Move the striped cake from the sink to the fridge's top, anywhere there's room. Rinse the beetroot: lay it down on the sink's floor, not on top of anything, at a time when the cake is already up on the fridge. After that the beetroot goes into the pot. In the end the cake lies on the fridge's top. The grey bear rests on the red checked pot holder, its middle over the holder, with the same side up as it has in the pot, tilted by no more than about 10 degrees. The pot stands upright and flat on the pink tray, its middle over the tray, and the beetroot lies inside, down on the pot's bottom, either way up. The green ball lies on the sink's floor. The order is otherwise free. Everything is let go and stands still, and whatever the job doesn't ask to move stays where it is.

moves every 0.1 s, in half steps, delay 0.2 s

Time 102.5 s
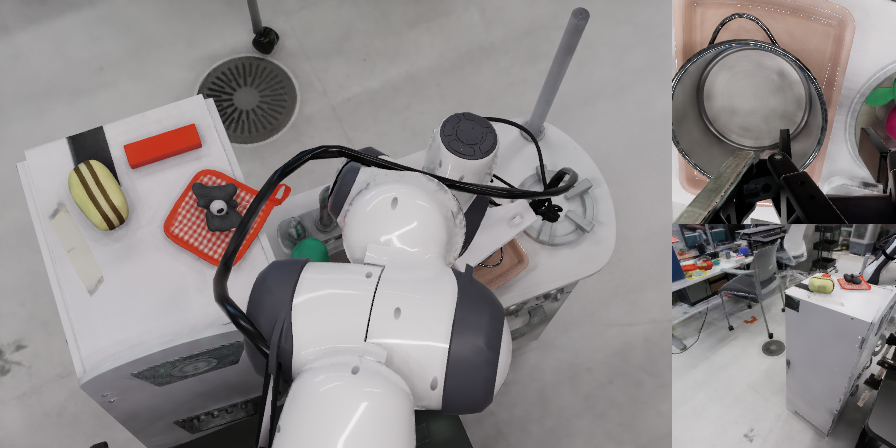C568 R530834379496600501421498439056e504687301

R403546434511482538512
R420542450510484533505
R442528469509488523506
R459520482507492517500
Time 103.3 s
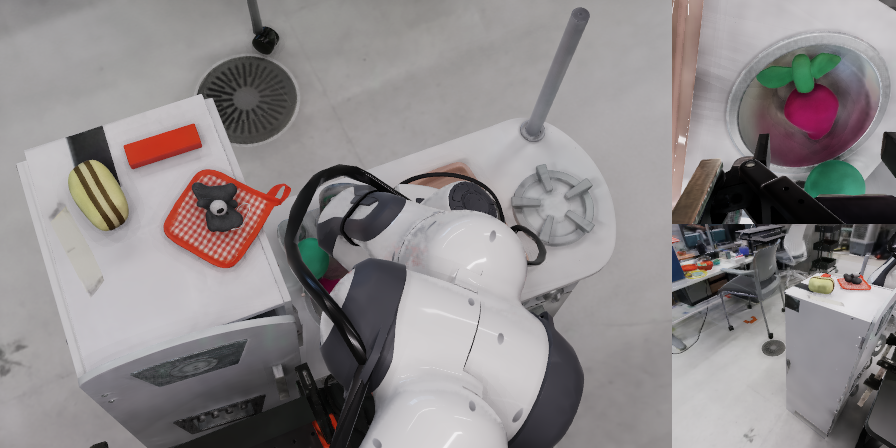C568 R507844365468595504433480429081e518688297

R497498499
hold
hold
hold
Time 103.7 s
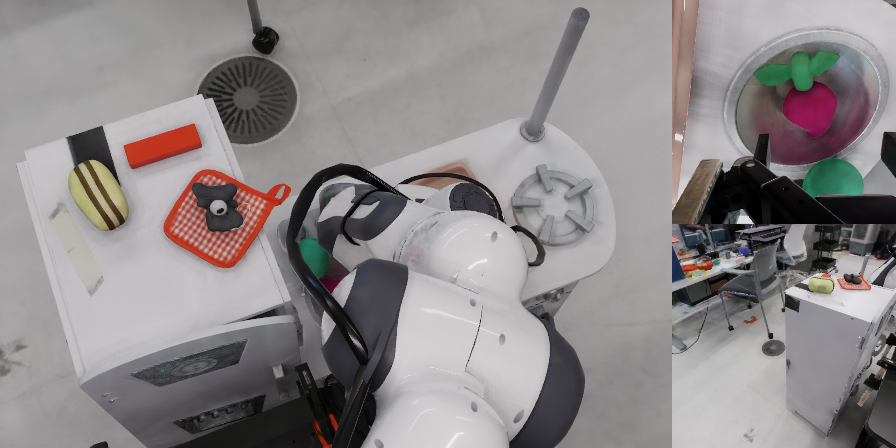C568 R506844365467594505433480429081e518688297

hold
hold
hold
hold
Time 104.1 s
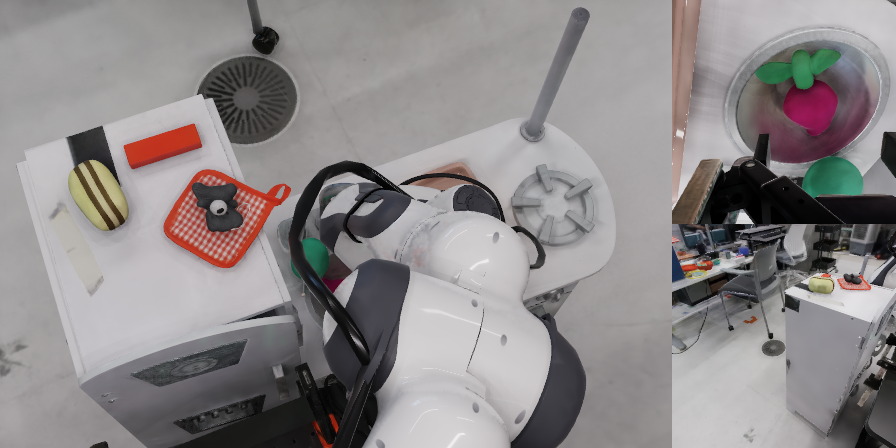C568 R506844366466594505433480428081e518688297

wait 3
R493516500500498500495
R485534502500496500495
R475564505502494499490
R469590511502494499494
R472598516502494496495
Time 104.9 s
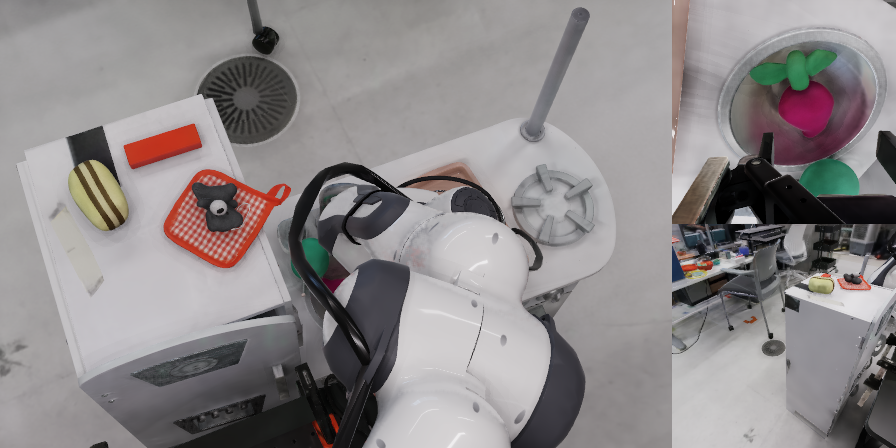C568 R505845364465594505434479428075e518690297

R474598520504496495500
R483584522503496494500
R489568525503498494500
R496558525505498493500
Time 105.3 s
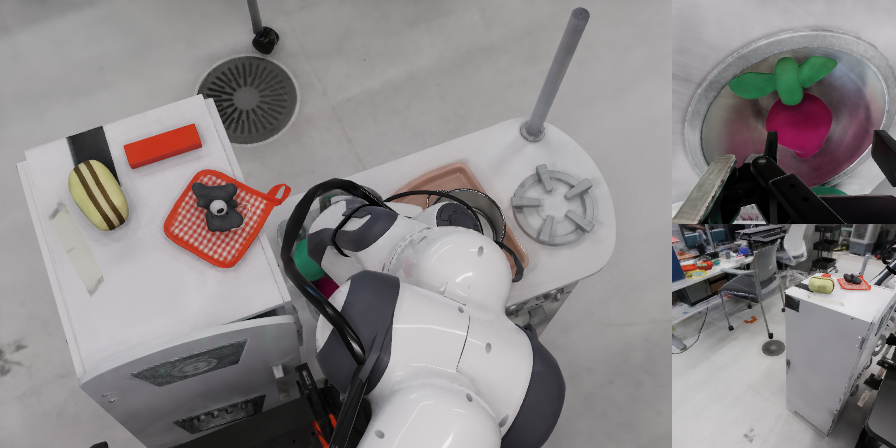C568 R499856363463593504436478427070e516699298

R498552524503498494500
R499546522503498494500
R497542518503498494500
R497532515501498495500
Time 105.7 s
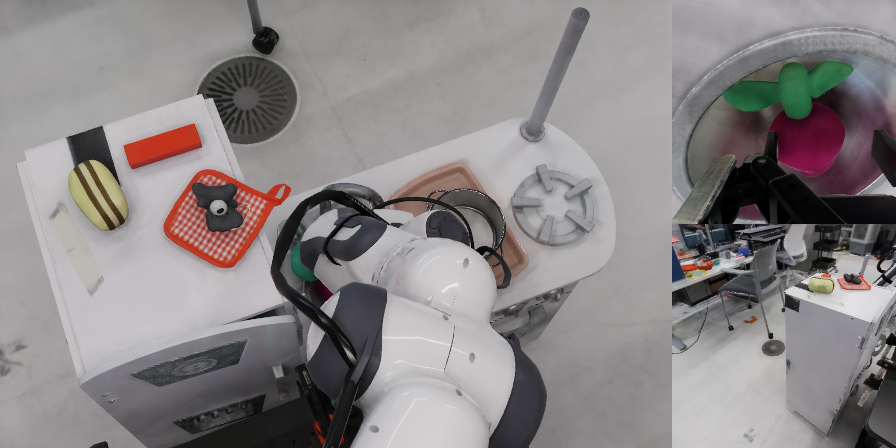C568 R497863365463593504436478426070e514707298

R501524513501498495500
R503518512501498495500
R503512512501498495500
R503512510500498493500
